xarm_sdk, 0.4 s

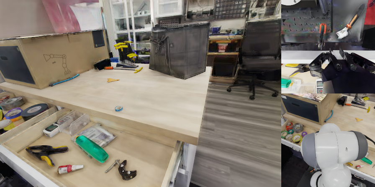R 231 154 -60, -18 0 -98, 3 100 0, 40. Camera 176 -650 333, 79 42 -45, 43 -90 -9
arm.set_servo_cartesian([230.9, 154.3, -60.4, -179.8, -10.1, 178.2])
arm.set_gripper_position(387)

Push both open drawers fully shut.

arm.set_servo_cartesian([232.7, 154.8, -61.5, -180.1, -10.2, 178.2])
arm.set_gripper_position(381)
